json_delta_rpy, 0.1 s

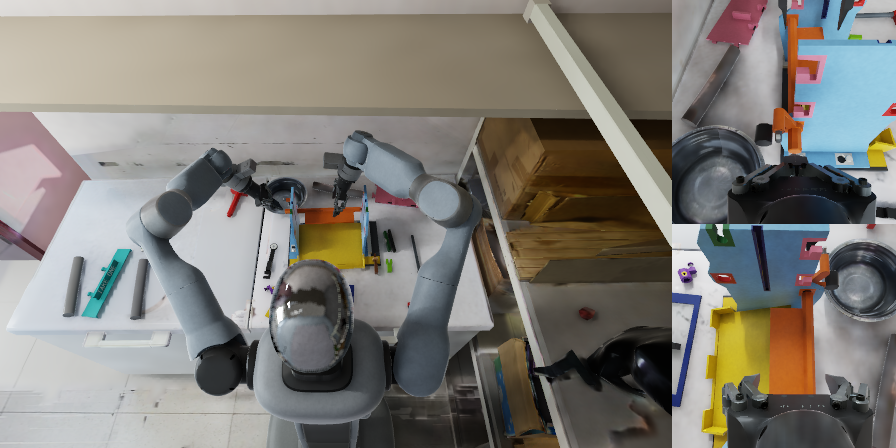R 574 -23 182, 1 26 -97, 100 3 2, 80. L 598 173 139, 2 -57 -82, -100 -3 -1, 0. Camera -174 -43 1177, 56 1 -83, 1 -100 -1

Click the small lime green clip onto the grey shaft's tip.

{"right": {"position": {"x": -10.7, "y": 0.4, "z": -4.2}, "rotation": {"roll": 0.8, "pitch": 0.0, "yaw": -2.1}, "grip": 0.74}}
